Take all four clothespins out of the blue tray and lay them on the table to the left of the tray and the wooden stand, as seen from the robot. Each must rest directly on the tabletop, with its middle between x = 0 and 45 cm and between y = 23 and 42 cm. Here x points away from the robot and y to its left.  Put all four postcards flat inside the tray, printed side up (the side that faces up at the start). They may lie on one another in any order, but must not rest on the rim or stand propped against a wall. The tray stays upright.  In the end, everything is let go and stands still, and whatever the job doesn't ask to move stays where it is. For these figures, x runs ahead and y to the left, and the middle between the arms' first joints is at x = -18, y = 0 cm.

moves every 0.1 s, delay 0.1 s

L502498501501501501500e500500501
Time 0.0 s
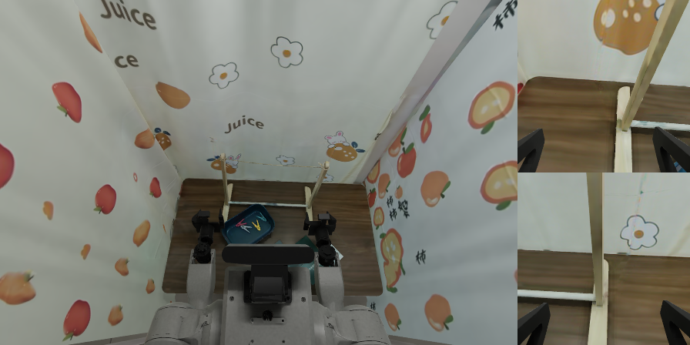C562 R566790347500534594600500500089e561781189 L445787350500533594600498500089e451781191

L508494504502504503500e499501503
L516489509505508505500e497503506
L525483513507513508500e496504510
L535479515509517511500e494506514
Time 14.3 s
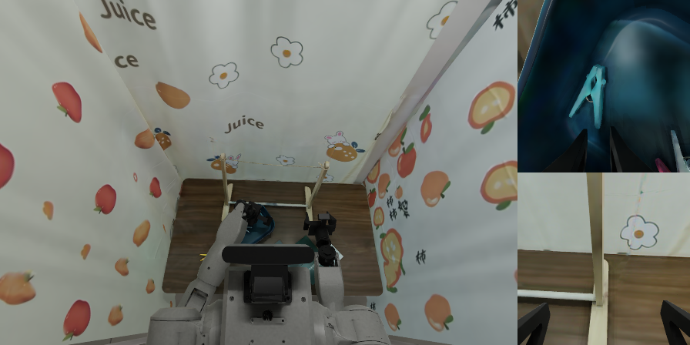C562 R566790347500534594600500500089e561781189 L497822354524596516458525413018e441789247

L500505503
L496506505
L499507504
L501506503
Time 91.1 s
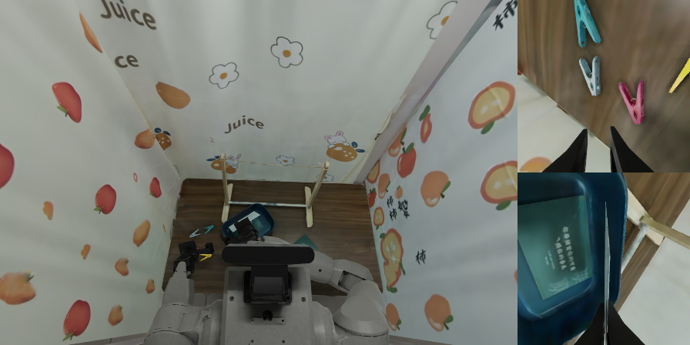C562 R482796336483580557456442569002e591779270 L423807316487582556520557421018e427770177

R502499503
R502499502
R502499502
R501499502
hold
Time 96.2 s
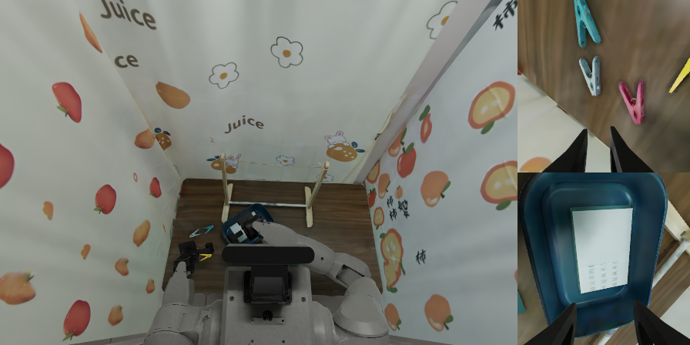C562 R487793331484596524448471580046e588777275 L423807316487582556520557421018e427770177

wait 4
R500500500e500500499
R501501501e500501497
R502501502e499503494
R503501502500500502500e499504490
R503502501e500506486
R504504500500499502500e499507483
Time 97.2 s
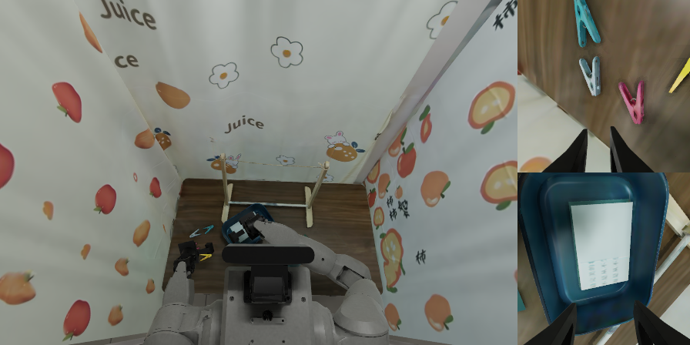C562 R489794333484596525449471581046e588778273 L423807316487582556520557421018e427770177

R505504500500498502500e499508481
R506505500501499503500e499508478
R507505500501499503500e499509475
R509506499501499503500e498509473
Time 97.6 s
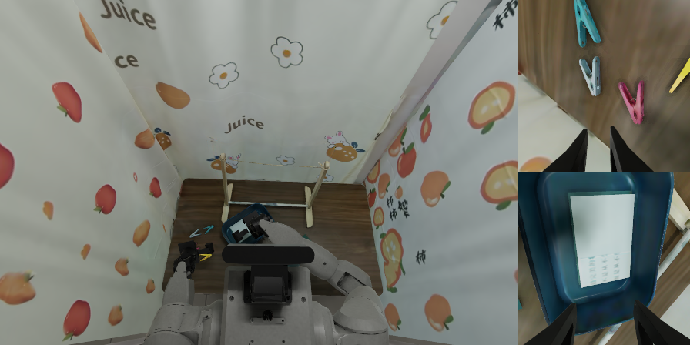C562 R492795334482595525449469580046e588780267 L423807316487582556520557421018e427770177

R511507499501499503500e498509471
R512508498501499503500e498508469
R514510498501499503500e498508467
R516511497e498507466
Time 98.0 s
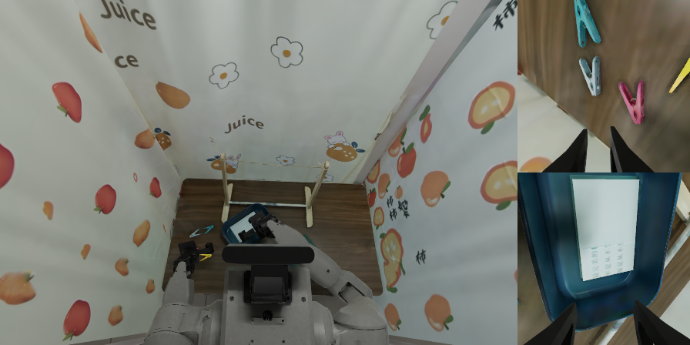C562 R498797335479594528450466579046e588784257 L423807316487582556520557421018e427770177

R519512496500499502500e498506465
R520513495501499502500e499505464
R521514494e499504463
R522515491500499501500e499503463
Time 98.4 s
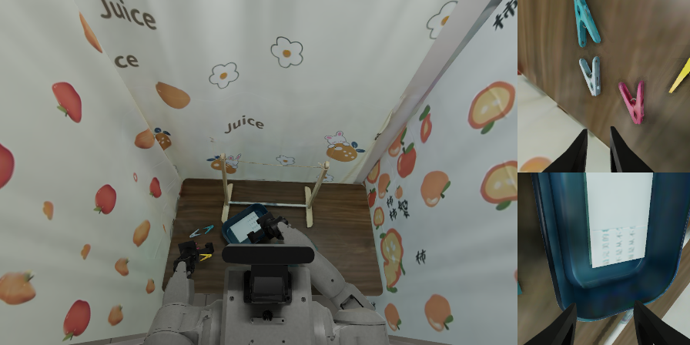C562 R507802336477593530450462578046e588786243 L423807316487582556520557421018e427770177

R523515491e499502463
R525515491501500501500e499500463
R525515489e500499463
R525516487e500498464
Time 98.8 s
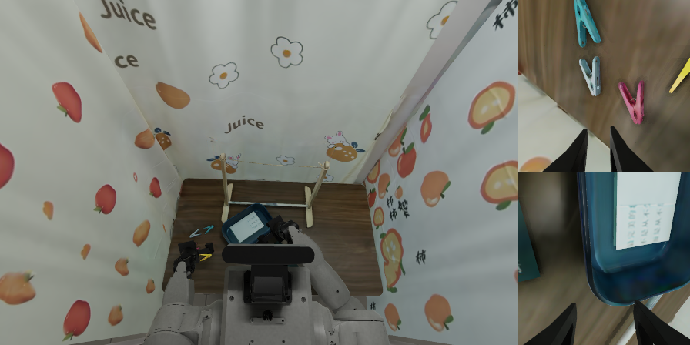C562 R518807334477592531450461578046e588786230 L423807316487582556520557421018e427770177

R525515486500499500500e499497466
R525514487e499496468
R523513485e499496469
R522513485500499500500e499495472
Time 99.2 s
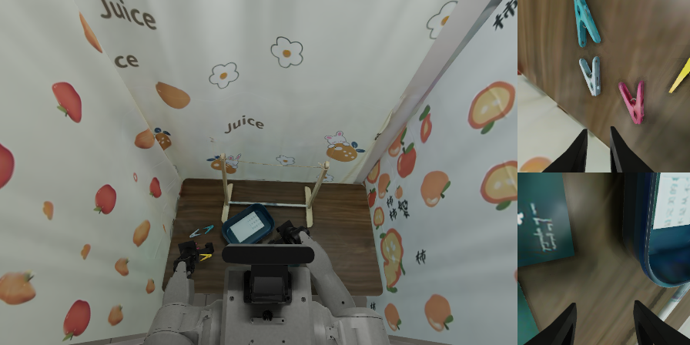C562 R529813330477592532450461577046e588785218 L423807316487582556520557421018e427770177

R520511486500499499500e499495475
R518510486e499495478
R515508488500499500500e499496481
R513506490e499496483
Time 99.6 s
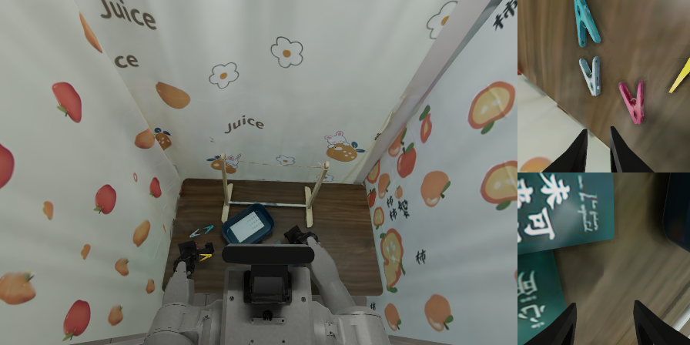C562 R538817326478592532449462577046e588784209 L423807316487582556520557421018e427770177

R510506491499499500500e499497487
R507504493e499498491
R503501496e499499494
R500500498e499499496
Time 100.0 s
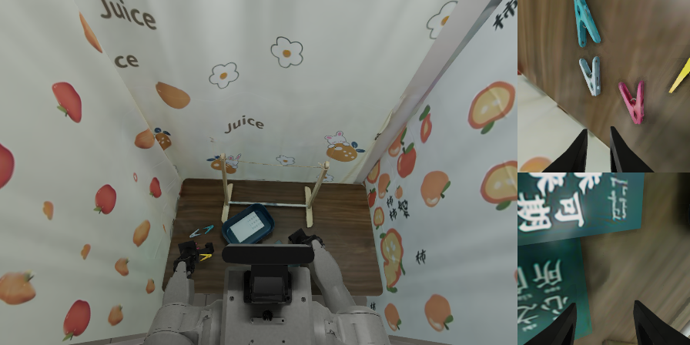C562 R542819323479593531448463577046e588782205 L423807316487582556520557421018e427770177

R498499499
R498499500
R498499500
hold
hold
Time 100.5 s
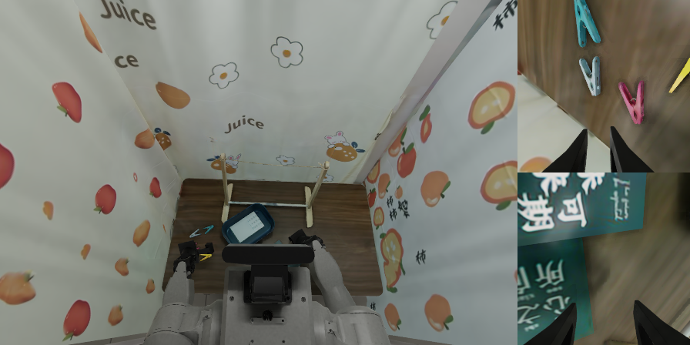C562 R542819322479593531448462577046e588782204 L423807316487582556520557421018e427770177

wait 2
R499508500500500499519
R497515501500500499519
R498516500500500500512
R499515500
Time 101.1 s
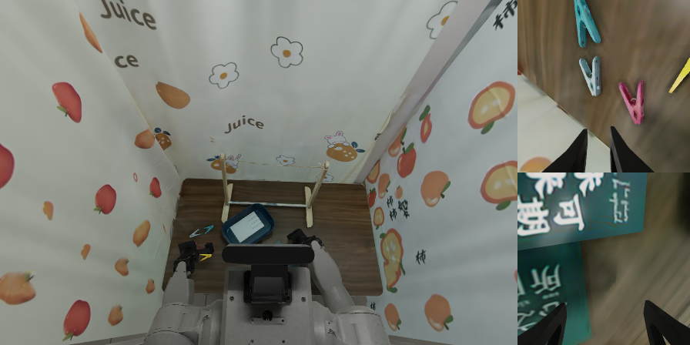C562 R541820323478592532448462576062e588782204 L423807316487582556520557421018e427770177

R501511500
R501509500
R509506495500502499500
R517504491500504499500
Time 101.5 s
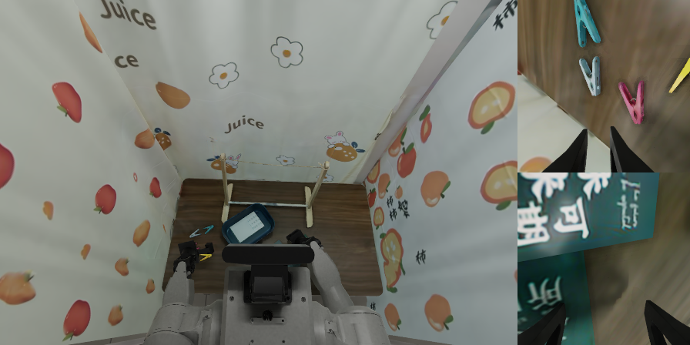C562 R541824323478592532448461576063e587782203 L423807316487582556520557421018e427770177

R528505483499508499500
R534505479498510499500
R533505477498509499500
R532505477498508499500
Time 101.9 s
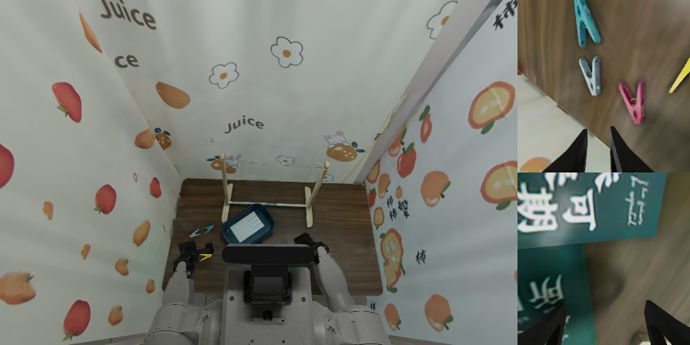C562 R551824319481592536456460580063e589779195 L423807316487582556520557421018e427770177

R533505477498509499500
R535505476498510499500
R521505482498506499500
R521505482498506500500
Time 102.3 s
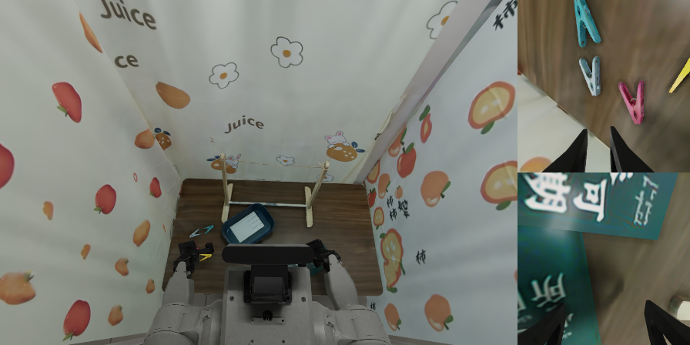C562 R563824312485592537466460585063e591774185 L423807316487582556520557421018e427770177

R527505481498508500500
R536505477498511499500
R520505482498507499500
R518505482498506500500
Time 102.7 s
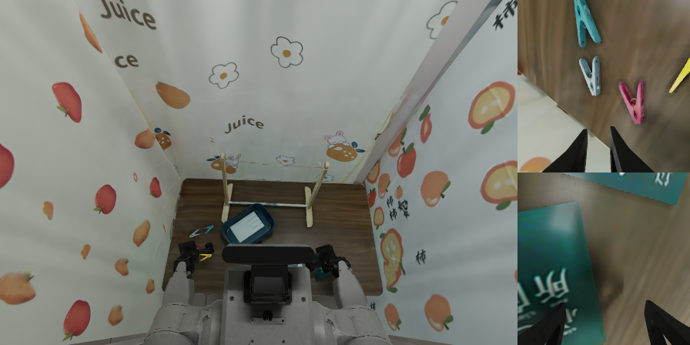C562 R573824307489592539474460588063e592770179 L423807316487582556520557421018e427770177

R525505481498508500500
R535505476498511500500
R521505482498507500500
R519505482498506500500
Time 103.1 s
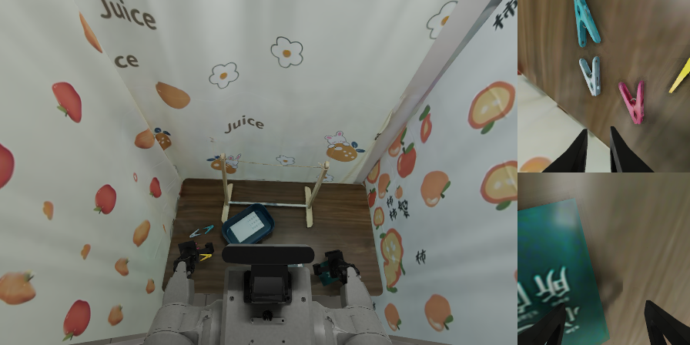C562 R582824302493592540483460590063e591766173 L423807316487582556520557421018e427770177

R525505481498508500500
R535505476498511500500e481492482
R521505482498507500500e479497488
R516505484498507501500
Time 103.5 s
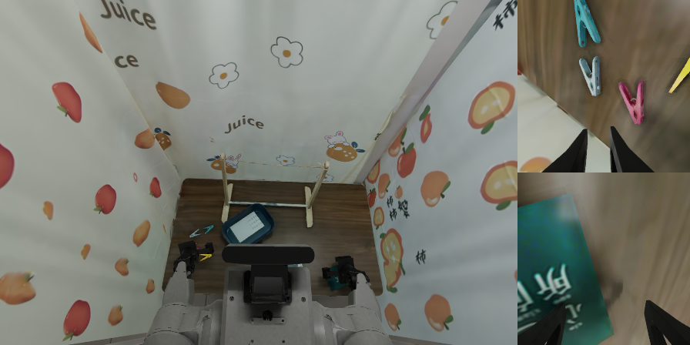C562 R594824295498592540494460592063e588762166 L423807316487582556520557421018e427770177

R521505482498508501500
R533505477498510500500
R522505483498506500500e477500493
R519505484499506501500e471504496
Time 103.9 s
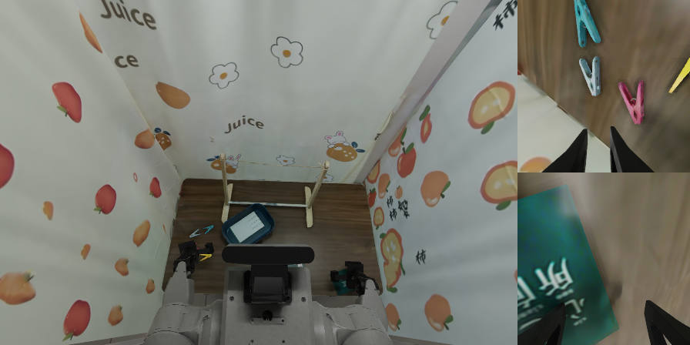C562 R603824289502592539502461592063e582761163 L423807316487582556520557421018e427770177

R522505483499509501500
R530505480499511500500
R531505479498509500500e477504500
R528505480498508501500e471508503
